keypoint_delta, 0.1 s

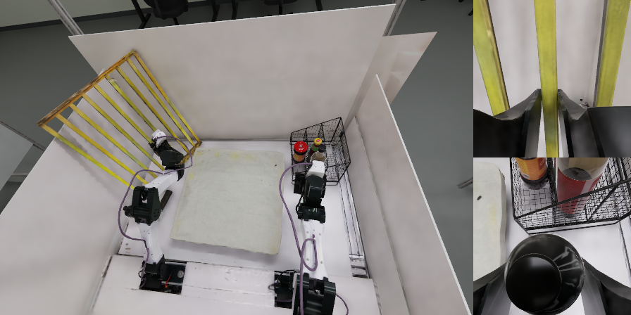R 183 870 384, 17 52 84, 98 0 -20, 65. L -555 809 628, -81 -23 55, 56 1 83, 17. Camera 1064, -12 84 52, 99 14 0

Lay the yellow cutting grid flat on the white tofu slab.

R500500500541500492459500508 L499475495495488487513490515
